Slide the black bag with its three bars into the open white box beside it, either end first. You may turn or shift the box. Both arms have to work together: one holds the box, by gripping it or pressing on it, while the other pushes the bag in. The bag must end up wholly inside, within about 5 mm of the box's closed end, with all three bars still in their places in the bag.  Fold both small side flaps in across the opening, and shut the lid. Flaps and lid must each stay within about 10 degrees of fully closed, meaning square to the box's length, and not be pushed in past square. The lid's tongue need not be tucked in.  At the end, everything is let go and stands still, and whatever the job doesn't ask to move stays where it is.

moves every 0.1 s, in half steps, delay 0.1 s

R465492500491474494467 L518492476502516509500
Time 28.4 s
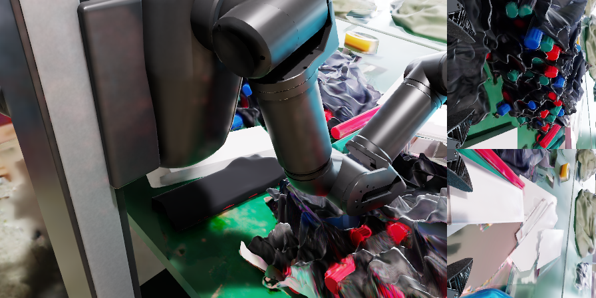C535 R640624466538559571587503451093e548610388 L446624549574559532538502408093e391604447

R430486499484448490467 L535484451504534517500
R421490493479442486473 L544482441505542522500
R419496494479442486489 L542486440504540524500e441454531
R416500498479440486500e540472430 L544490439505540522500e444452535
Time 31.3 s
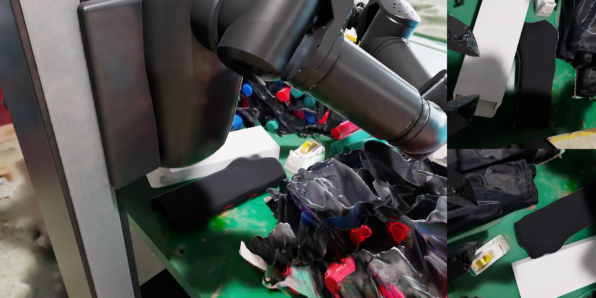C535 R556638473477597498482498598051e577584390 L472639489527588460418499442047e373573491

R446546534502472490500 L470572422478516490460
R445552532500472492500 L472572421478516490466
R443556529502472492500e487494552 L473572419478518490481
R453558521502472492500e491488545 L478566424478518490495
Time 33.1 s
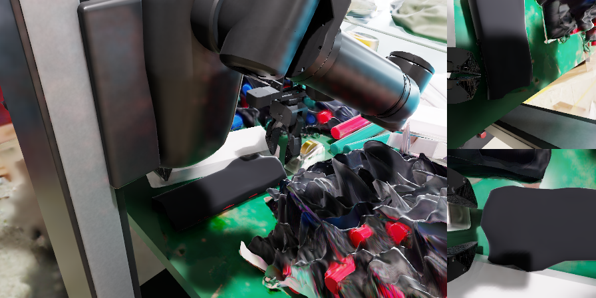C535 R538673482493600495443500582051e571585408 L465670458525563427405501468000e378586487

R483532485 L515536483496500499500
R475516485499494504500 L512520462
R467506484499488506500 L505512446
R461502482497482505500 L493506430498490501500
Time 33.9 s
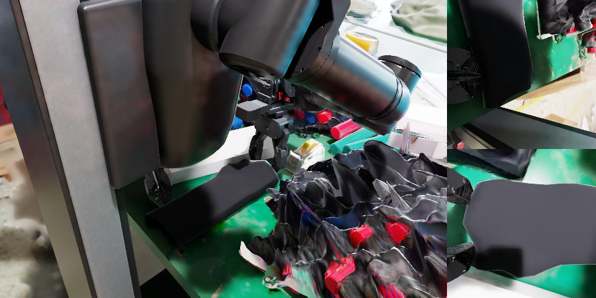C535 R526677475488599488428500569051e567587411 L466675437538560429411501454000e374586473

R460502471495476505500 L494496424496478499500
R460502469493476504500 L499496423496482499500e484484430
R460500469492476506500 L500496419494486499500e490488434
R463502468493478504500 L507494423495492497500
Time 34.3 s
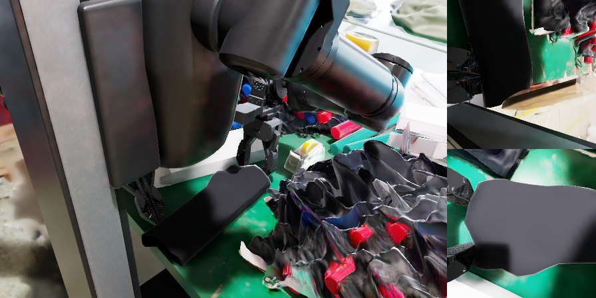C535 R518677469487597482417500556051e565587413 L466675422548558434418501443000e370582461

R467502467493478504500 L507496423
R466500465493476504500 L513498425496500499500
R468500463493476504500 L515496425494498499500
R471502466493478502500 L516498434495498497500
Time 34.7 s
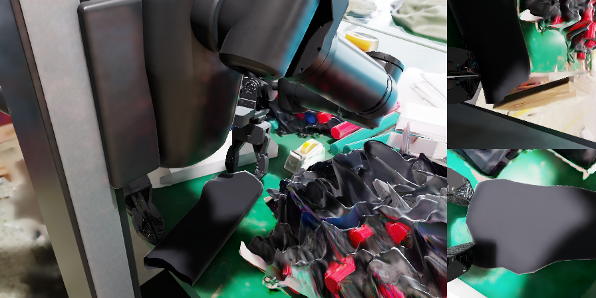C535 R512677463488596475409500542051e563588416 L468675407549555433419501442000e371583453

R475502467493480502500 L516498438
R482500473493484502500 L516498454
R487502478496488501500 L515496467
R485502468498494501500 L492492500
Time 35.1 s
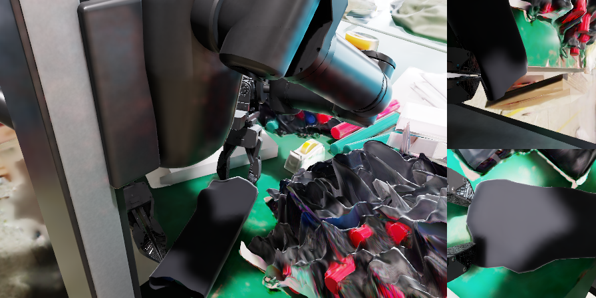C535 R508677458490595470405500533051e562588417 L470674397549554432419501442000e371583449

R481500452 L471482524
R480502439 L466480545502504499500
R478502439e520504468 L472478553502506499500
R478502439e519500472 L479480559509520498500
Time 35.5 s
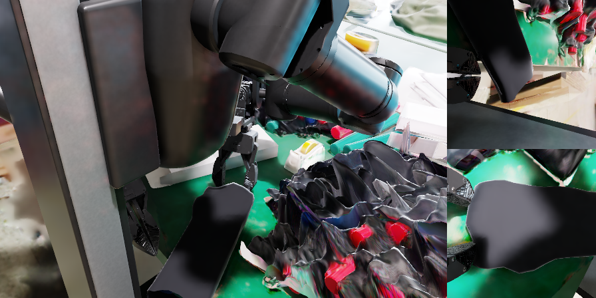C535 R505677449490595470405500532051e564590412 L465670404549553431418501443000e369580454

R480502439 L482480557516532496500
R484502449 L494480565516534494500
R483502452 L495482563516536494500
R487500462 L498482565518536494500
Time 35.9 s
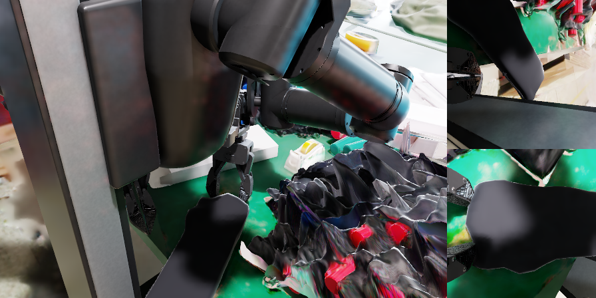C535 R502677440490595471405500532051e567590407 L461666415532559426406507465000e369580465

R489500468 L499482564518536494500
R499484498503500505500e515484500 L500482564516534494500
R505466522508500508500e522472503 L502484565516534494500
R512450528517502515500 L502484565516536494500e527520548
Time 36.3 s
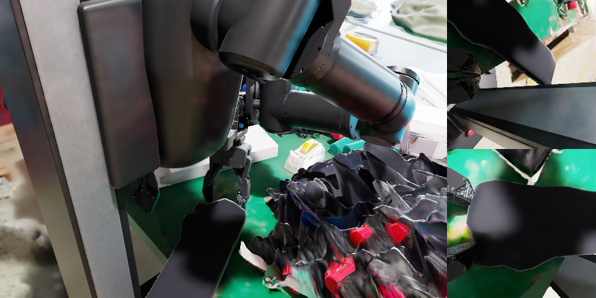C535 R501674439487595472405496531051e570588402 L460663427515566427401512492000e373583477

R508442518523504524500 L503484563516536494500
R506446500527504525500 L507484564516534494500
R502450492527504525500 L505484563516536494500
R496458483526502527500 L505486561516536494540
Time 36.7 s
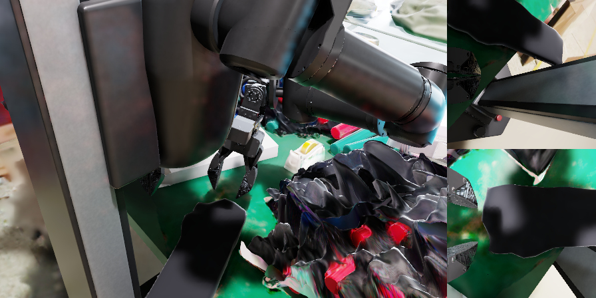C535 R501663440468594490409473531051e578583391 L459660439498574432403515519000e380587487

R496466483527502525500 L505488561516536494540
R498480485513502514500 L505490563516536496540
R500494492 L505490563516536496526
L505490563516534494513e546494563
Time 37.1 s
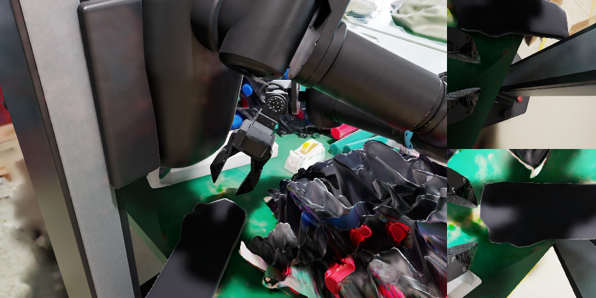C535 R501659438458591501413460528051e581580379 L459657451483581443412514546044e388590496

L505490563514534493506e545486567
L500492566516536496500
L503494563516536496500
L505494561516536496500e545494542
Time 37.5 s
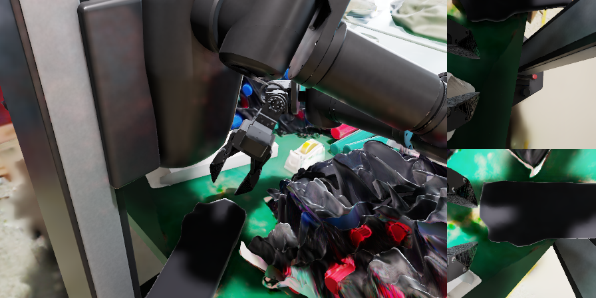C535 R500659438458591501413460528051e581580379 L459655464473587458428511569050e397589506

L506494559514534495500e544486546
L501496560515536498500
L501500554515536498500
L499500547516536496500
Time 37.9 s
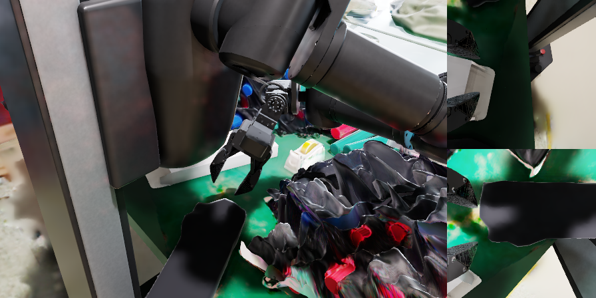C535 R500659438458591501413460528051e581580379 L460654475467591474449506586050e405587514

L497500545516536496500
L498500526511520499500
L500500508504506501500
hold
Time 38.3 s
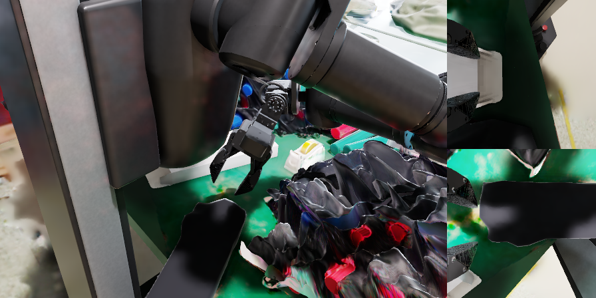C535 R500659438458591501413460528051e581580379 L460654480465593486462500593050e410583520

hold
hold
hold
R493500478511506497460 L486520497504498491521
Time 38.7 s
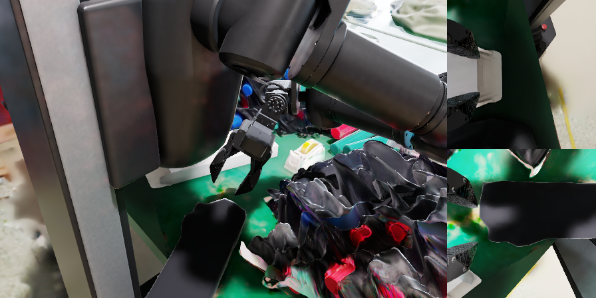C535 R500659438458591501413460528051e581580375 L460654481465593486463500593050e408582519

R487498453523510491460 L473538491509498482521
R476496432522510493460 L464544489509498480516
R471496433522510495477 L469544490509498480506e446458495
R473500434522510493490 L475548492509498480500e454460495
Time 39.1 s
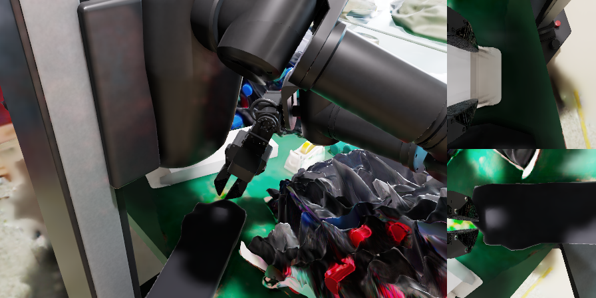C535 R499659429466592521412461528000e578578358 L456664479481598492461500592070e400578518

R472502431522510493500 L475550492509498482500
R468502428522512495500 L480550491502500490510
R468504428520512495500 L486548490498500500510
R467508426519512497500 L495548497500500500521
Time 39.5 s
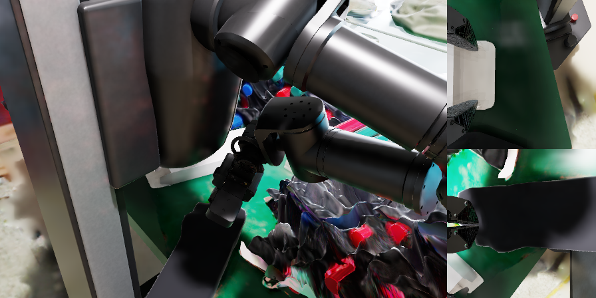C535 R496660419476588542411463527000e572572338 L453674479489599496460500592077e395575516

R467512428519510497500 L497546495500500500516
R468520422518510494500 L497530497500500502511
R467522426518512494500 L498516500
R467524428518510494500 L500506498
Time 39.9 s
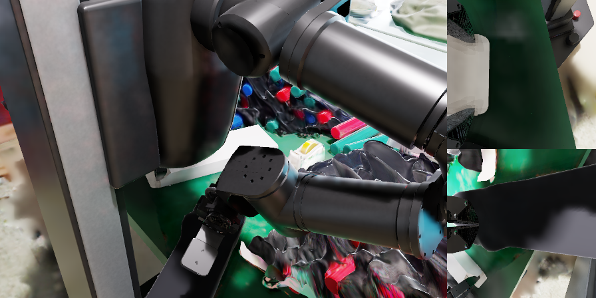C535 R493661408486579559412463528000e565569327 L452681478489599496460499592093e396578515

R467522440520510493500
R473522452520510493500 L498476500500500500460
R475520459520508493500 L498452500500500500460
R484514475511504497500 L502442515499514504460
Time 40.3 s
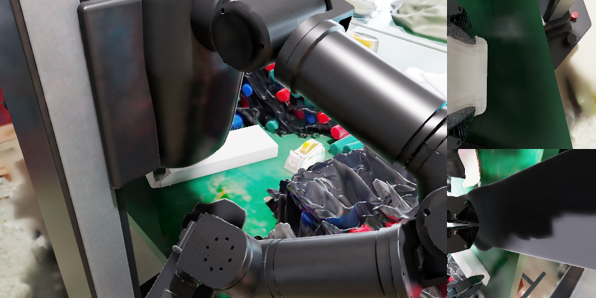C535 R489664400496568573412464529000e559575326 L451676477488599495460500592074e397578516

R487510486 L507444529498526510463
L511458548499528512479
L508472558499528512489
L500486560499528512500
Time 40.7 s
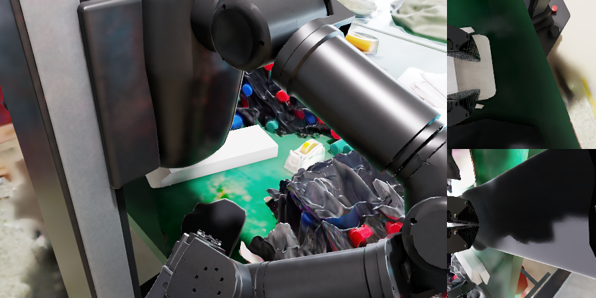C535 R488665398496568573411464529000e557578326 L451667485477597496479499598038e402577519

L494494556499528512500
L492500549499528514500
L493504544496528516500
L496504524498516508500
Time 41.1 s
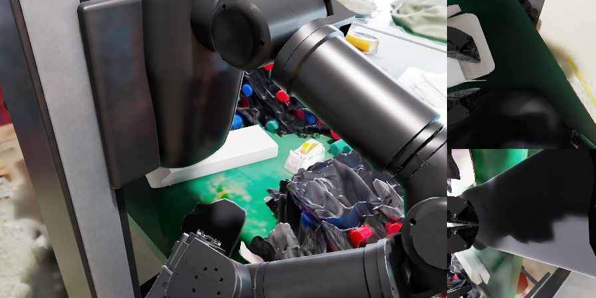C535 R488665398496568573412463529000e557578326 L449666495467594500501501600037e409579521

L500504508e512494509
Le505492505
hold
hold
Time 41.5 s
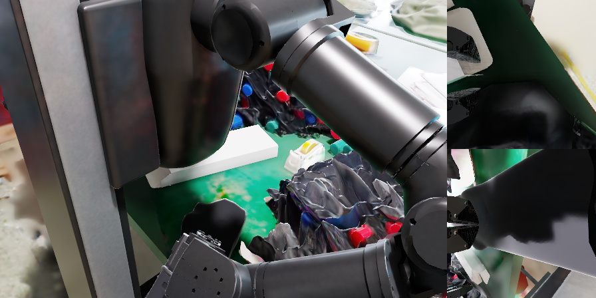C535 R487665398496568573412463529000e557578326 L449667496467594500502500600037e412580522

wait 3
L500518498500488500500
L501536496500474500500
L500538498500482502493
L500532500500494502493e510504500
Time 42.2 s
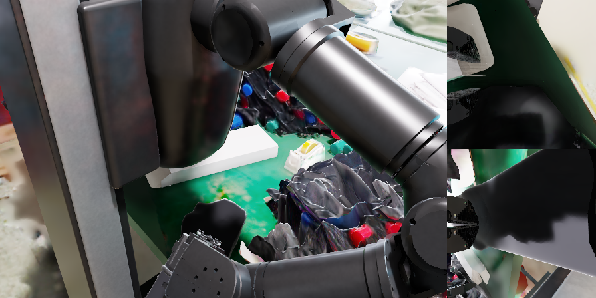C535 R487665398496568573412463529000e557578326 L448672496466594497491500600036e411581522

L502520499498500500465e511498505
L500510502500500500468
L500504500500500500478
hold
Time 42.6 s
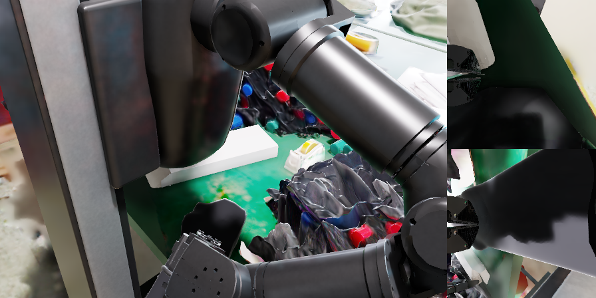C535 R487665398496568573412463529000e557578326 L449674496467594497491500600001e412581522

hold
hold
L500496498
L500490498
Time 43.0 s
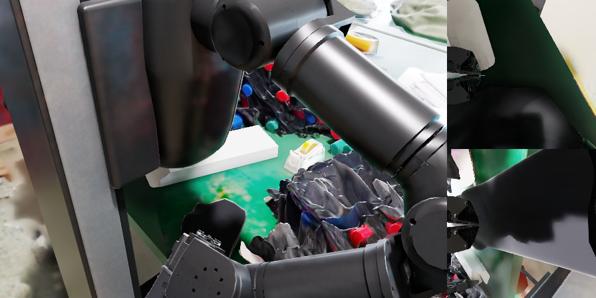C535 R487665398496568573412463529000e557578326 L449674496466594497491500600001e412581522

L503488486500494500500
L507488479500490500500
L511492464500484500500
L514496454500480500500e500498500
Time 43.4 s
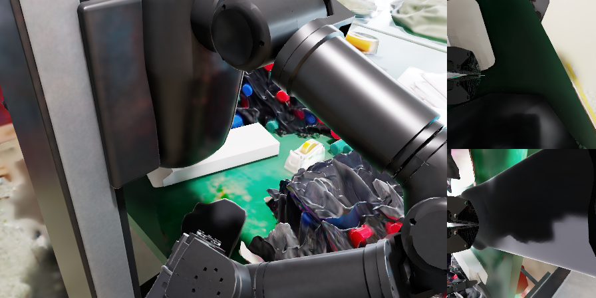C535 R487665398496568573412463529000e557578326 L451672492467594495483499599001e412581522

L518498443498478501500e502504499
L525498440498474500500
R500506500 L536498437500472500500
R500512500 L544498433498470500500
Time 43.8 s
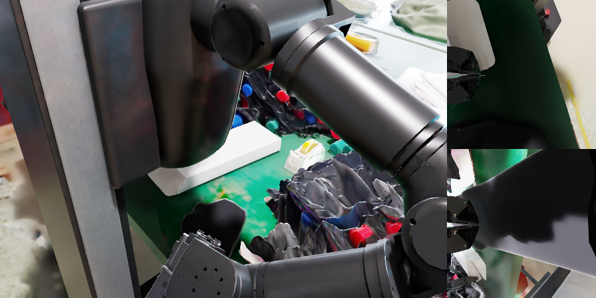C535 R487666398496568573412463529000e557579326 L456673480468594489465499593001e412583520

R502516500 L554498433498468500500
R502516500 L558496434498468500500
R503514503 L565496440499468498500
R503510503 L565496444499468498500
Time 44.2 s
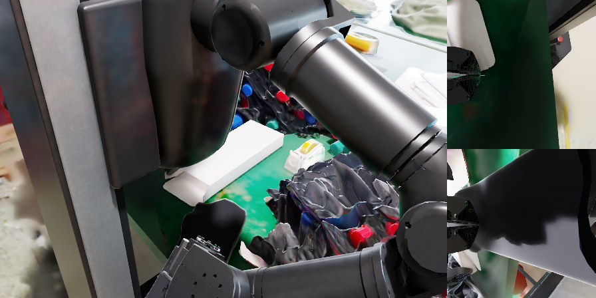C535 R487669397495568573412463529000e556580327 L468673468472594481443499582001e415589517

R503508503 L566496449498470500500
R503510503 L568498451498474500500
R504510501 L563498456499476498500
R505508497 L557498461500478498500e536522488
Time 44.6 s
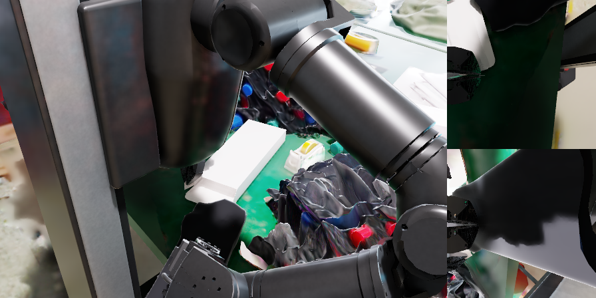C535 R487669398495567574412462529000e556581327 L481673458477594475427500569001e421596513

R507508496 L545498468500482500500e536514495
R507508496 L537496474500490500500
R507508496 L519498488
R507508498 L507500498
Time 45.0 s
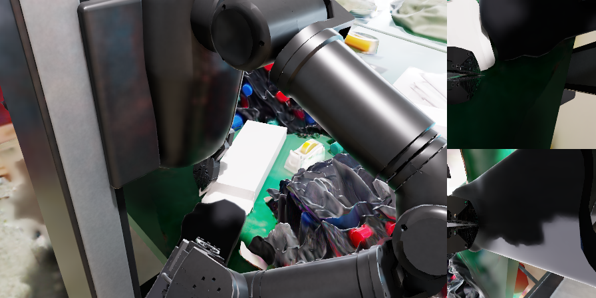C535 R487669398495567574412462529000e556581327 L488672453479594473421500562001e426599511

R507508498
R505508495
R505508495
R507508496
R507508496
R507508496
R507508498
R507508498
R505508495
R507508496
R507508496
R507508496 L506504501500494500500
R505508495 L509510504500488500500
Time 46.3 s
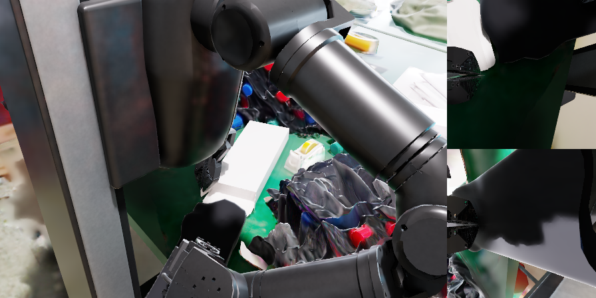C535 R487669398495567574412462529000e556581327 L488673453479594473420499561001e426599511

R505490489 L508510502498490500500
R503472480 L502508500
R487468445497500495500 L500506500e506490510
R474474415494500492500 L500504500e509490513
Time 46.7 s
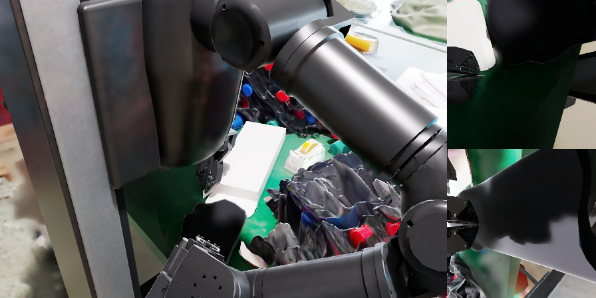C535 R487665394497567574411464529000e555579325 L490674454481594472418500557001e426599511

R465488394492498492500 L498502501500502500530
R465492394494498492500 L500502500500500500530
R462500396494498492500 L500496498500500500524
R462504398493498494500 L500488498500500500510
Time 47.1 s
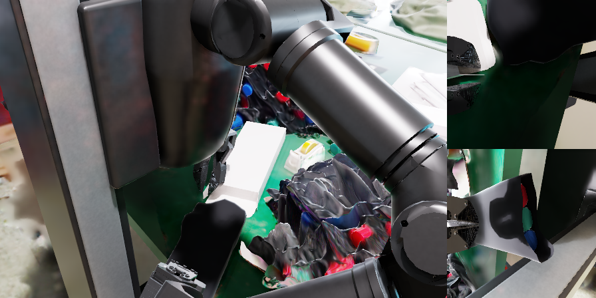C535 R480663373502570571409471530000e550579322 L489675454481594472418500557028e427597513

R463516400493498494500 L499464496
R467524401494498492500 L500442494e503480519
R475534434497498489500e443524490 L528438538505494489500e498464532
R485540468500500485500e446526495 L549444582511490482500
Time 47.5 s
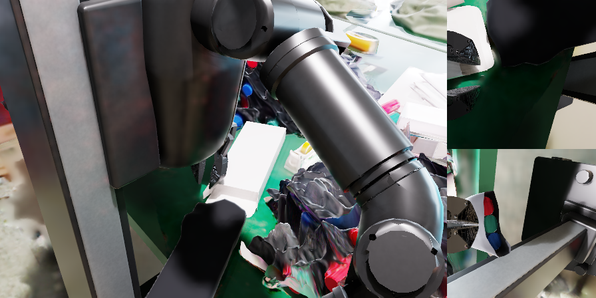C535 R474667355504573568407478530000e541584320 L491666456483595473418501557030e426594516

R500534498505502487500 L565462611514484479470
R505526514507502489500 L570476616514484479470
R513516522504502493500 L566490622515486481479
R511506530 L568494622516486479500
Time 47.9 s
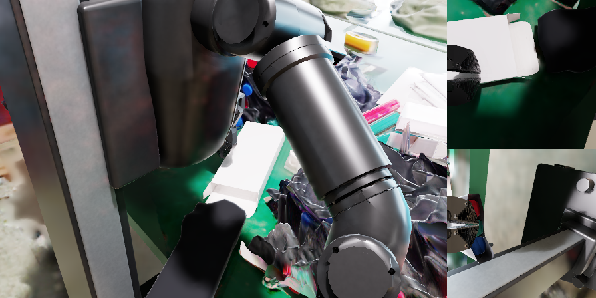C535 R474673356511570570406483531000e535588320 L504660478499598482413508548000e424587521

R510502519 L566498622516484479500
R509502506 L564500623515484481500
R506502501 L564506623513484481500
R506502501 L564510623514484479500e503506497
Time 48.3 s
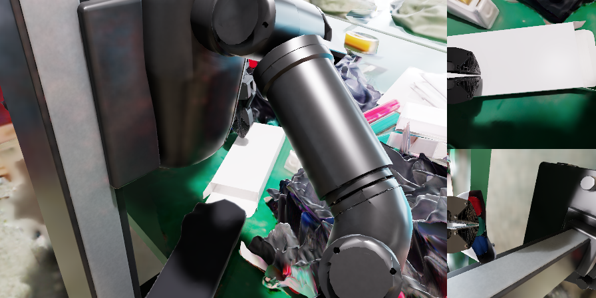C535 R474673359511570571407483531000e536588321 L518661503516599493410517540000e424583524

R506502501 L551516610516484479500e498512491
R506502501 L542518587511484480500
R504502501e506508508 L530520563511486482500
Re506508510 L522520553513486481500
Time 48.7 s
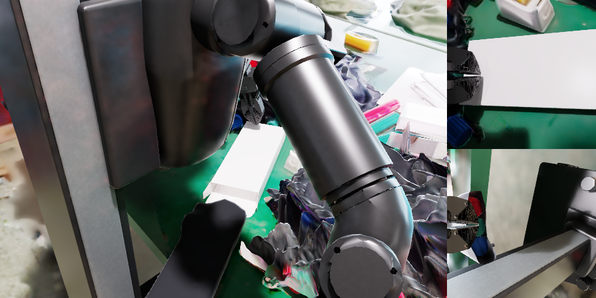C535 R476673358512570570406484531000e536588321 L528664523530595506409527533000e423584523

L507514520507492489500
L498506501
L501498496
hold
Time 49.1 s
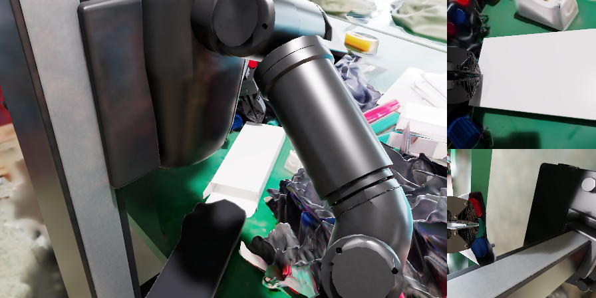C535 R475673359511570571406484531000e536589322 L528666526534593510410530531000e422585522

hold
hold
hold
hold
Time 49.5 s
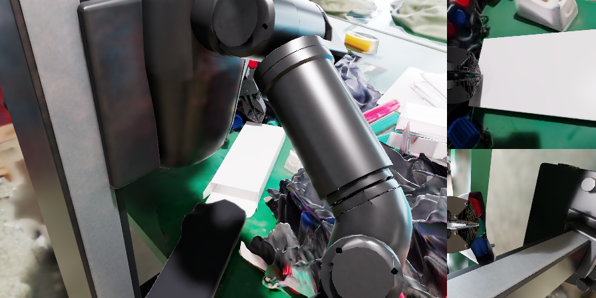C535 R475673359511570571406484531000e536589322 L529666526534593510410530531000e422585522

R501500513 L506508500500502500500
R500500525500502500500 L512516501500504500500
R501498521 L510514500
R503498519 L504510499
R509500523 L500510498
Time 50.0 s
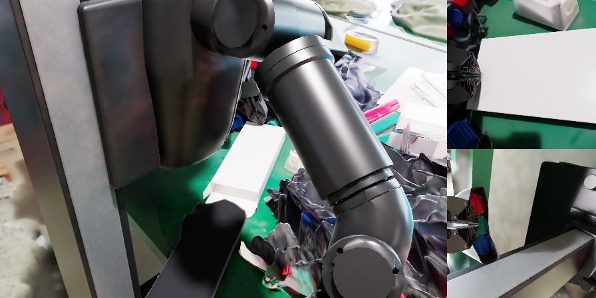C535 R475673363512570570407484532000e537590323 L530668526535593510410530532000e423586522

R509500521 L500508498
R511498523 L499508496
R512498528 L498510493
R512498528 L498510493
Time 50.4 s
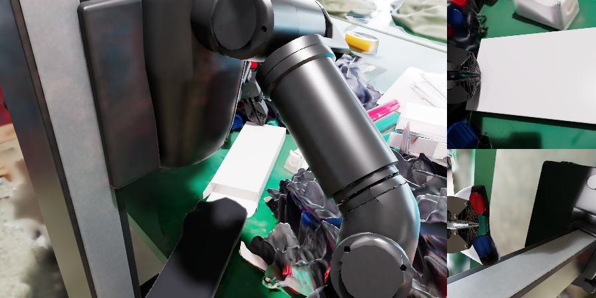C535 R477673367512570570407484532000e540589323 L530668526535593510410530532000e424586522

R512498528 L498510493
R511496530 L498510493
R512496534e519504513 L498510493
R510496525e513508514 L498510493
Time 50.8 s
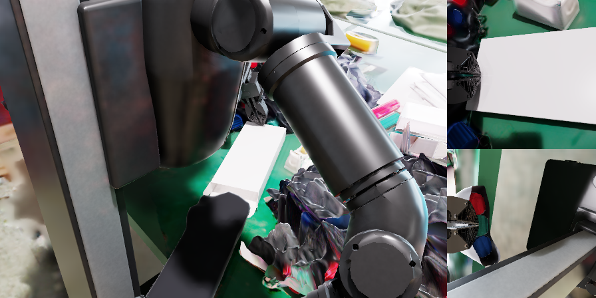C535 R478673370511571569406484531000e542589324 L530668526535593510410530532000e423586522

R512496534 L498510493
R514494543 L496510491
R514492543506502501500 L496510491
R514494536 L496510493
